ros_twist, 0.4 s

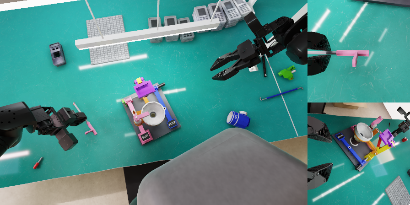R 414 -245 222, -8 73 -68, 89 -25 -37, 46. L 381 344 45, 12 -24 -96, -44 86 -27, 7. Camera 168 51 861, 27 -6 -96, -21 -98 0

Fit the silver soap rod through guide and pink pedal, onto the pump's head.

right_twist: {linear: {x: 0.000, y: 0.000, z: 0.000}, angular: {x: 0.00, y: 0.00, z: 0.00}}
right_gripper: {position: 0.046}
left_twist: {linear: {x: -0.001, y: 0.001, z: -0.013}, angular: {x: 0.00, y: 0.00, z: 0.00}}
left_gripper: {position: 0.000}
